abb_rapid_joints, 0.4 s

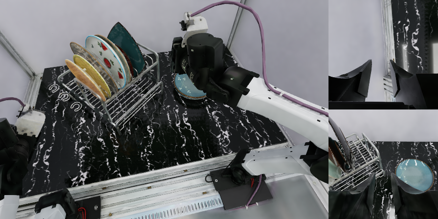R joints 40 67 64 -10 33 11, 335 -131 335, 98 11 -17, 10 -99 -7, 28. L joints 7 31 40 -43 -20 40, 186 412 200, 72 43 -54, -7 -74 -67, 36. Camera -120 2 716, 56 -11 -82, -20 -98 0
T_ROB_R: MoveAbsJ [40.3,66.7,64.3,-9.7,32.7,11.1], vmax, fine, tool0;
T_ROB_R: g_MoveTo 28.1;
T_ROB_L: MoveAbsJ [7.3,31.1,39.5,-43.2,-19.6,40.3], vmax, fine, tool0;
T_ROB_L: g_MoveTo 35.7;

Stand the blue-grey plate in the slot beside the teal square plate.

T_ROB_R: MoveAbsJ [25.0,60.2,52.5,-7.6,16.6,20.3], vmax, fine, tool0;
T_ROB_L: g_MoveTo 35.6;
